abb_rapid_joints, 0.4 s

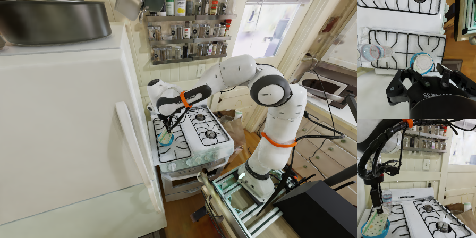R joints 26 15 18 -106 -10 113 -35, 440 380 180, -5 -16 -99, -99 13 3, 76. Camera -121 582 799, 67 -33 -67, -44 -90 1
MoveAbsJ [25.8,15.3,18.2,-106.2,-9.6,112.6,-34.9], vmax, fine, tool0;
g_MoveTo 76.0;

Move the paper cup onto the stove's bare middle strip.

MoveAbsJ [25.6,14.8,18.0,-109.3,-10.4,116.6,-34.9], vmax, fine, tool0;
g_MoveTo 76.5;
